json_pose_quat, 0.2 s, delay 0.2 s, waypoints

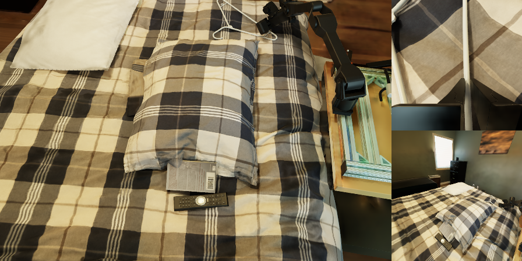R 303 -584 73, 55 -41 -72, -61 -79 -1, 5. Camera 381 857 1084, 11 -59 -80, -98 -18 0
{"arm": {"position": [0.303, -0.584, 0.073], "rotation": [0.113, 0.879, -0.300, 0.353], "gripper": 0.005}}

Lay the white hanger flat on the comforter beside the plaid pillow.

{"arm": {"position": [0.303, -0.583, 0.064], "rotation": [0.109, 0.882, -0.295, 0.352], "gripper": 0.000}}
